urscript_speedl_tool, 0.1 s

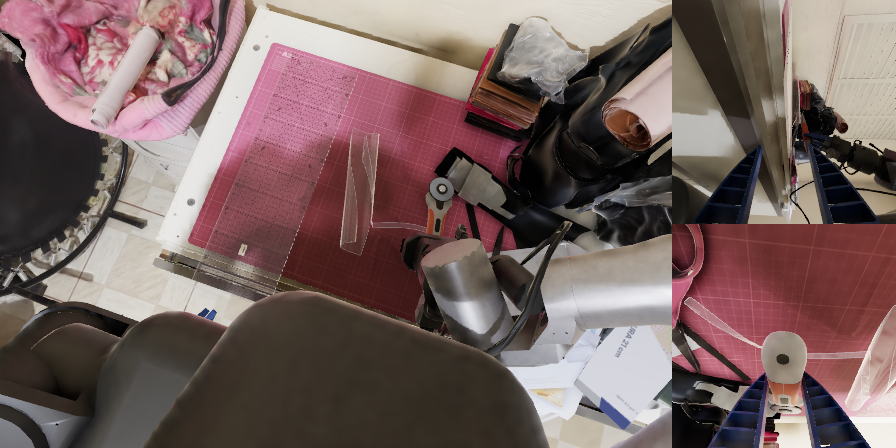R 168 696 121, 9 93 37, -98 1 21, 29. L -231 759 -8, 65 5 75, 3 -100 4, 46. Camera 760, 0 98 21, 100 0 0

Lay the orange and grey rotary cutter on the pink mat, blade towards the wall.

speedl(in_tool([0.063, 0.065, 0.086, 0.07, -0.22, 0.09]), a=5) # right
rq_move(255) # right
speedl(in_tool([0.000, 0.000, 0.000, 0.00, 0.00, 0.00]), a=5) # left
rq_move(140) # left
